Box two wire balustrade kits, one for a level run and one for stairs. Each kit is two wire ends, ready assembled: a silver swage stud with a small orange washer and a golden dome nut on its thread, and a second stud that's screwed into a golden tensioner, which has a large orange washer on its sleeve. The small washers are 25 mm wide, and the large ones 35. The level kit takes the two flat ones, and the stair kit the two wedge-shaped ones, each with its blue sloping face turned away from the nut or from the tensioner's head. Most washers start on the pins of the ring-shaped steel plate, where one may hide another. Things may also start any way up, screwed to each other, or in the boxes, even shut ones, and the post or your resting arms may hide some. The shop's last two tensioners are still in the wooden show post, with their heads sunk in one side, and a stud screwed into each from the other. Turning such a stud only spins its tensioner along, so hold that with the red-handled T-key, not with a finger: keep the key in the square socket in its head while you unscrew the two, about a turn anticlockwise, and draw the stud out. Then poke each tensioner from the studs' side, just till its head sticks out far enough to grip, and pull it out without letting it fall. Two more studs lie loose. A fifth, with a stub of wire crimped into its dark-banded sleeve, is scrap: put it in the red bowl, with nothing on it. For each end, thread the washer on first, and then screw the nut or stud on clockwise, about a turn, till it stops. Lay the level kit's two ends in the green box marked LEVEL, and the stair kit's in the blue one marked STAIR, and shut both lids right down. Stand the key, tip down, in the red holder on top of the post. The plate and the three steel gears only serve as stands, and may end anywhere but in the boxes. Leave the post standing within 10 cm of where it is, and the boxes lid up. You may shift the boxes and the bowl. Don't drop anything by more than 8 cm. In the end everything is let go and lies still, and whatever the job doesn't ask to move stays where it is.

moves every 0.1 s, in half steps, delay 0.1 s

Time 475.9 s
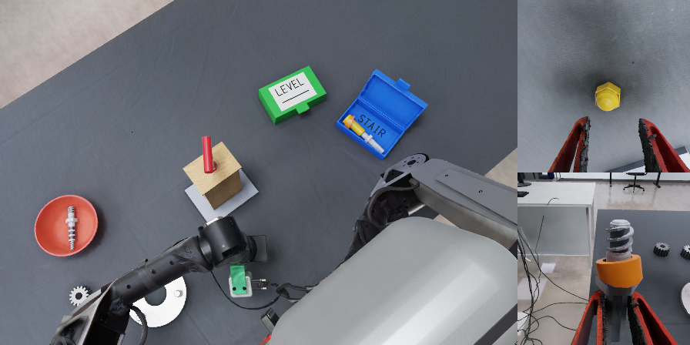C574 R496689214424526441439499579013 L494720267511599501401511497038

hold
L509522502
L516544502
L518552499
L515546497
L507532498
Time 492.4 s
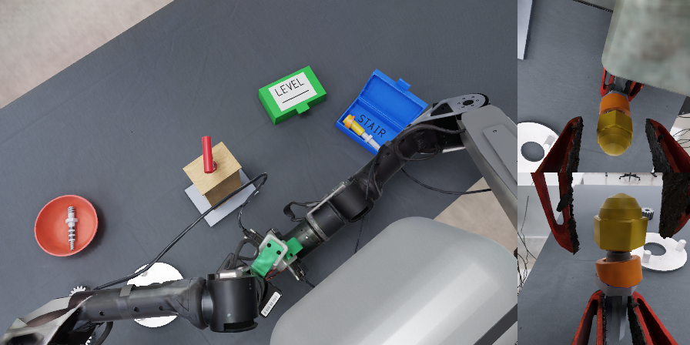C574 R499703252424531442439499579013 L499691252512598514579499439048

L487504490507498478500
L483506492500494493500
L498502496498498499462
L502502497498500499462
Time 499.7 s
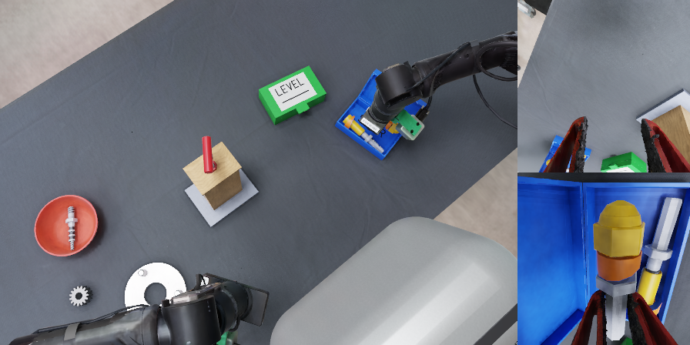C574 R570715344515597518438524425013 L496682249523596517406518529042

R502514501
R502508501
R500504503
hold
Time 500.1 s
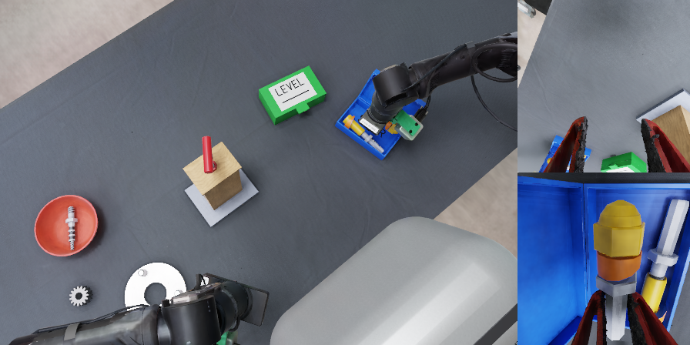C574 R570717344516597518439524425013 L496682249523596517406518529042

hold
hold
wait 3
R505520504509500512490
R512538507517502523490
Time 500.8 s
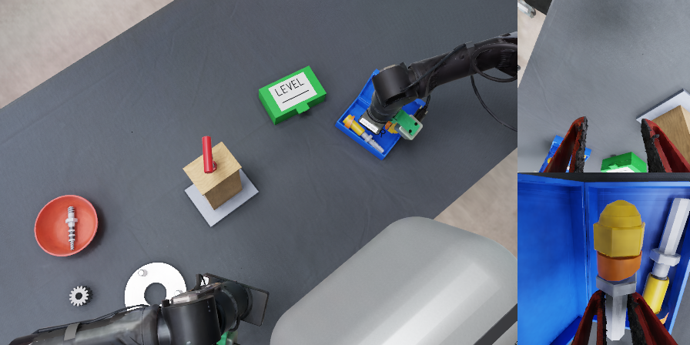C574 R569717345514597520439525425013 L496682249523596517406518529042

R523546500514504518490
R530544500508506509490
R514536498
R506530495
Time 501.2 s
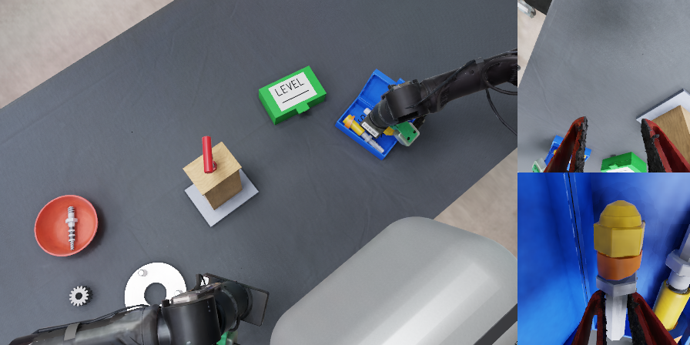C574 R571724347503596529435524428013 L496682249523596517406518529042

R502518497
R500508497
R498500499499498502514
R499500502499500502509
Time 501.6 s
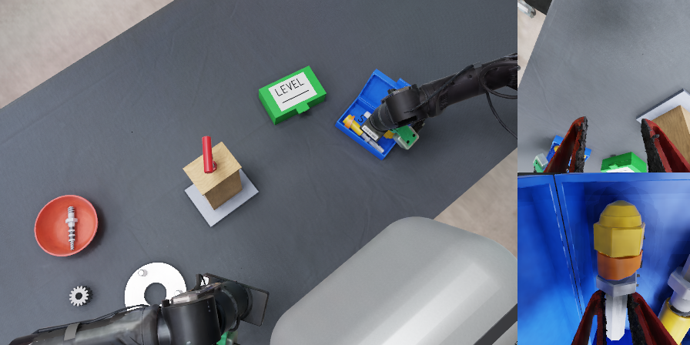C574 R572727346503596529434524428014 L496682249523596517406518529042

R500500500500500500507
hold
hold
hold
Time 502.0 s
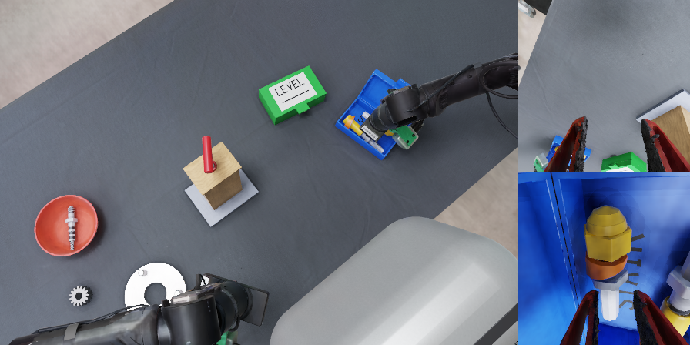C574 R571727346503596528435523428022 L496682249523596517406518529042

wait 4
R501464496
R502428491
R499386504505502506479
R503366522509504512479
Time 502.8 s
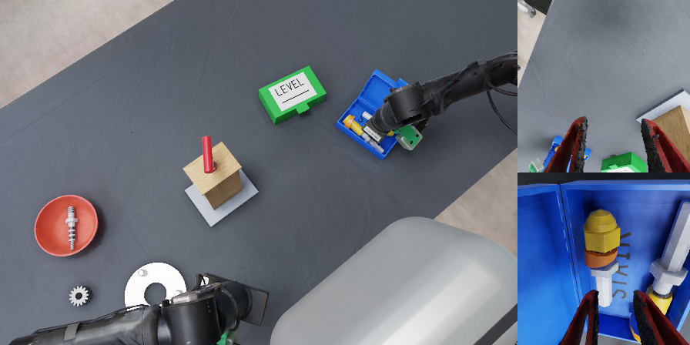C574 R571720343503596527435522427016 L496682249523596517406518529042

R509356535512506517490
R514354541516506522500
R521376539514510521500
R526398535508514519500
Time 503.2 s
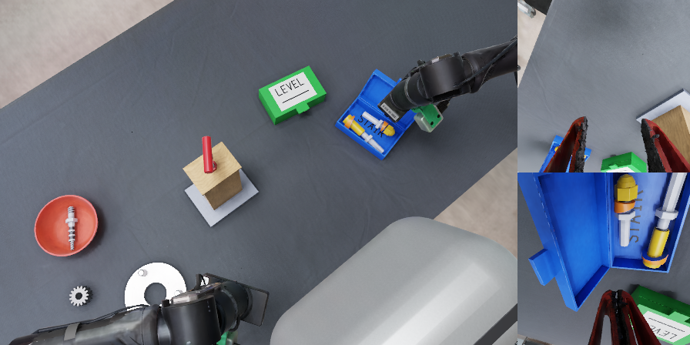C574 R573696347494595532431519430000 L496682249523596517406518529042

R532428537502518514500
R536446545499520512500
R539472550494524508500
R539490550491528505500
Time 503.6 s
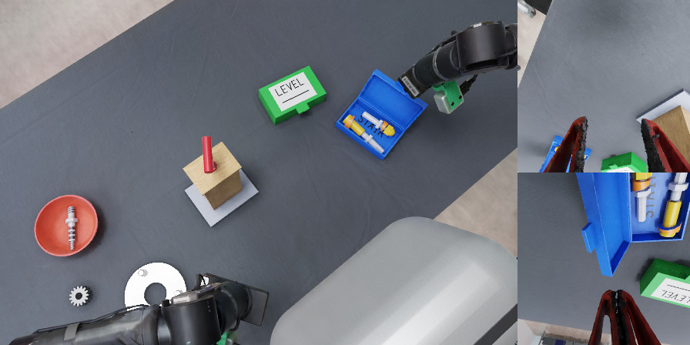C574 R578684353490594532423513437000 L496682249523596517406518529042

R534512544483526502500
R529528538480524500500
R526552532474524498500
R519572525468522496500
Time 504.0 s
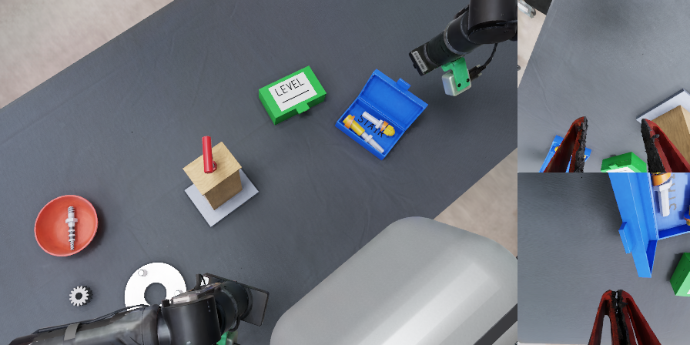C574 R586687362494597522413506452000 L496682249523596517406518529042

R513588515465522493500
R510596507466520492500
R500586497479512494500
R491576488492502497500
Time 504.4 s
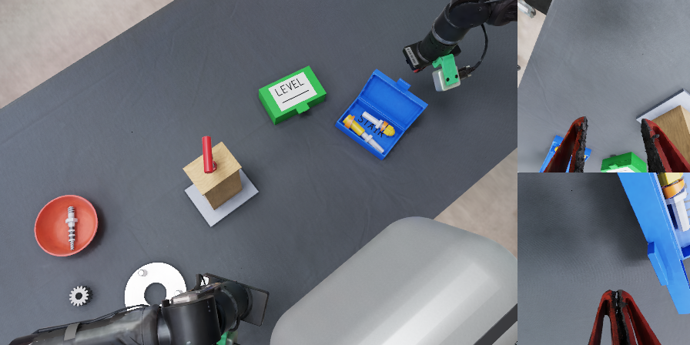C574 R589702366499600503406500465000 L496682249523596517406518529042

R489548481
R489528479
R479498474
R468478466
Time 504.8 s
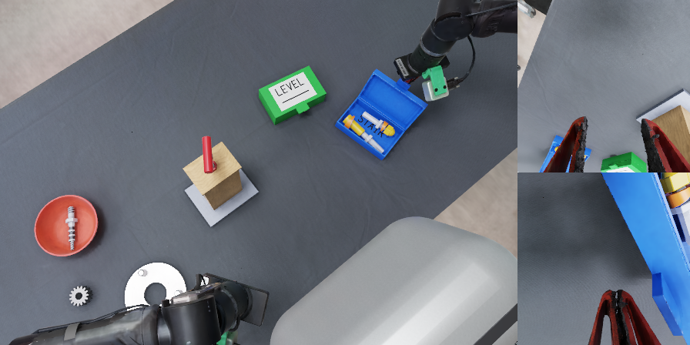C574 R588709363500600500406501466000 L496682249523596517406518529042

R453472449
R442470438
R437486431
R439502435
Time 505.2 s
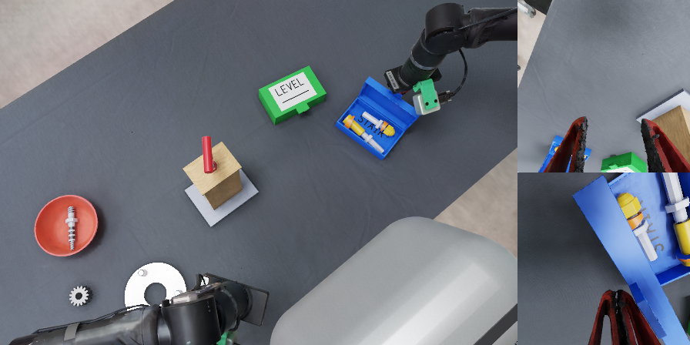C574 R580705353501600500406501467000 L496682249523596517406518529042

R445520440
R448532443
R457548444
R460558447
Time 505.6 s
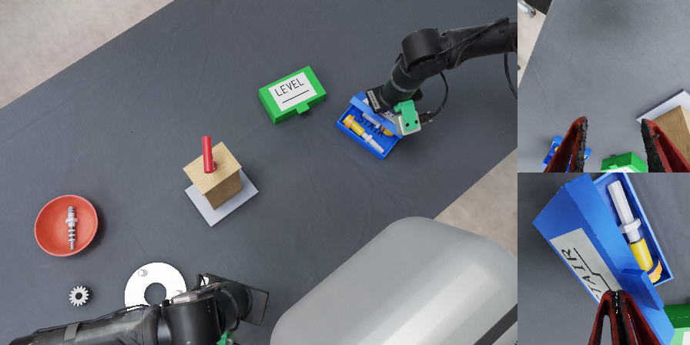C574 R570708343500600502406500467000 L496682249523596517406518529042

R472562458
R477560467
R489548479
R494538485
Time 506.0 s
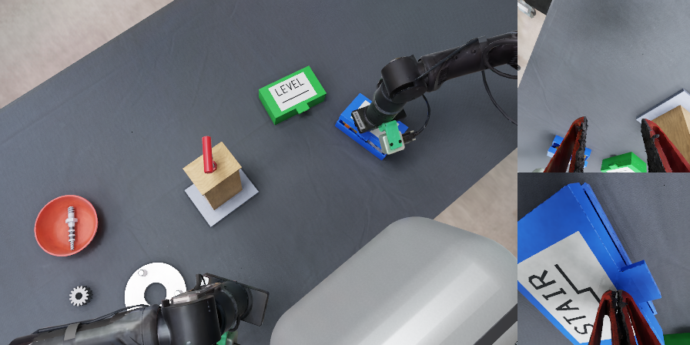C574 R565718337500600501406500465000 L496682249523596517406518529042

R498522493
R498510496
R500506497
R500506497
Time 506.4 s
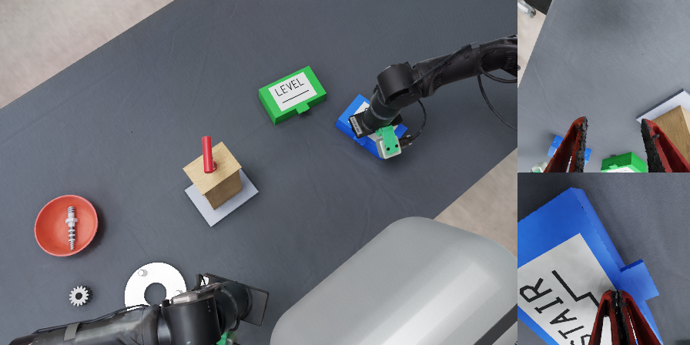C574 R564721336500600501406500465000 L496682249523596517406518529042

R498506496
R500504497
R500504497
R500504497
R500504497
R500504497
R500504497
R500504497
R500504497
R503460492
R510414487
R524388475
R533382480508502503500
R526424489506502502500
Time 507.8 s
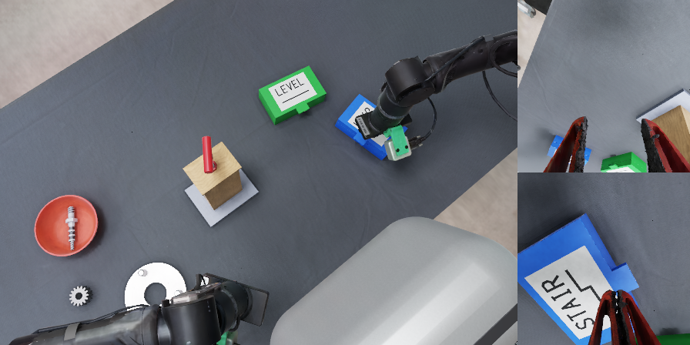C574 R566709330501600498407500464000 L496682249523596517406518529042

R512462504
R507486510
R504492505
R504494505
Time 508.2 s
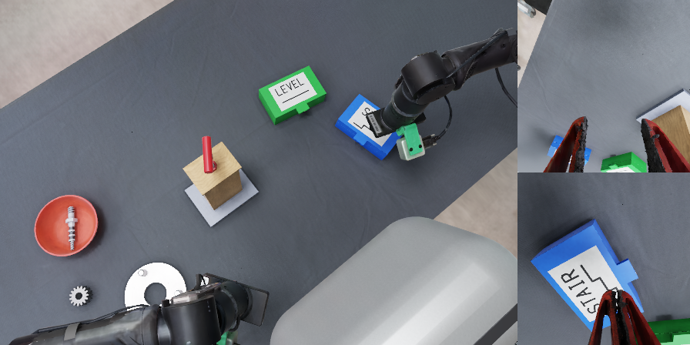C574 R568703329500600499406499465000 L496682249523596517406518529042

R503492502
R503494502
R500496503
hold
hold
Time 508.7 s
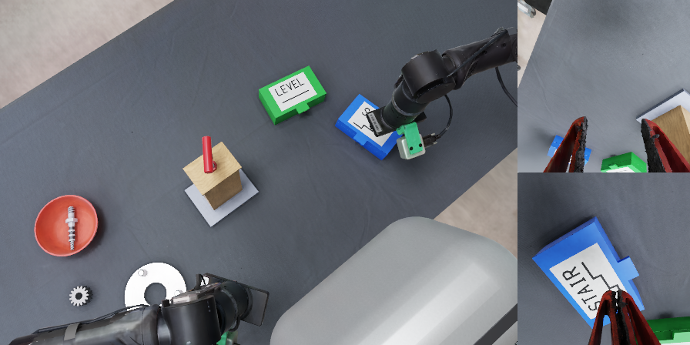C574 R568702330500600500406500465000 L496682249523596517406518529042

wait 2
R500500500500500500540
R500500500500500500540
R500500500500500500540
R500500500500500500540
R500500500500500500537
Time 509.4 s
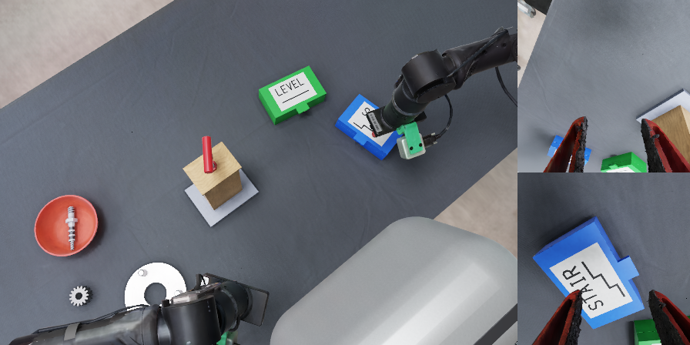C574 R568702330500600500406500465050 L496682249523596517406518529042

R500500500500500500523
R500500500500500500508
hold
hold
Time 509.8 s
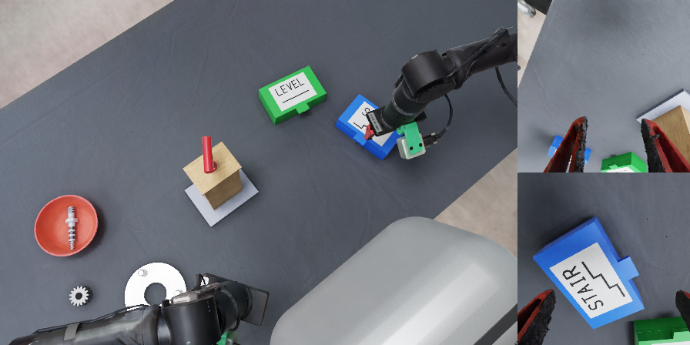C574 R568702330500600500406500465080 L496682249523596517406518529042

hold
hold
hold
hold
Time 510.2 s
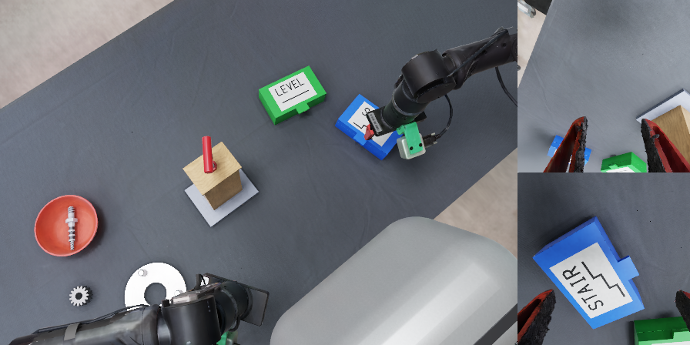C574 R568702330500600500406500465080 L496682249523596517406518529042

hold
hold
hold
hold
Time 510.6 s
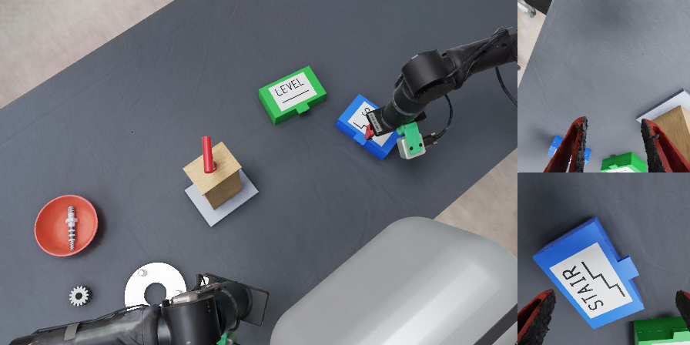C574 R568702330500600500406500465080 L496682249523596517406518529042

hold
hold
hold
hold
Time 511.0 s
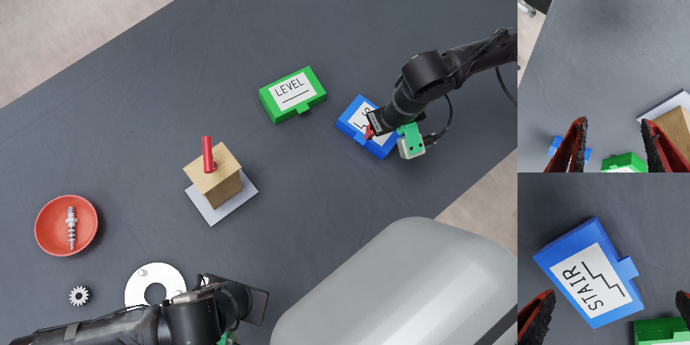C574 R568702330500600500406500465080 L496682249523596517406518529042

done
